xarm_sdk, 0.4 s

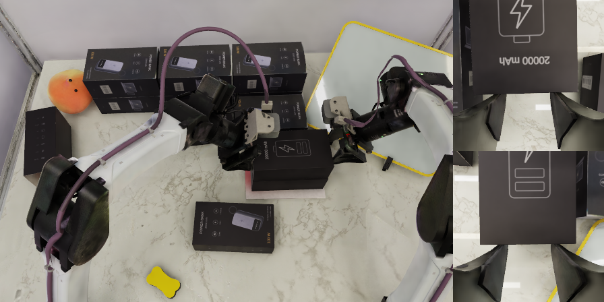R 380 -231 111, -1 74 -67, 100 5 4, 50. L 368 -45 103, 3 -73 -68, -100 -5 1, 51. Camera -14 -11 850, 46 2 -89, 1 -100 -2
right.set_servo_cartesian([379.9, -230.8, 111.5, 177.0, -47.9, 94.8])
right.set_gripper_position(494)
left.set_servo_cartesian([367.8, -44.9, 103.0, 179.0, -47.2, -86.6])
left.set_gripper_position(500)

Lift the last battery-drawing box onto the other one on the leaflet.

right.set_servo_cartesian([373.8, -240.7, 102.7, 181.3, -47.2, 92.5])
right.set_gripper_position(495)
left.set_servo_cartesian([365.2, -34.3, 100.9, 178.4, -46.9, -86.7])
left.set_gripper_position(493)
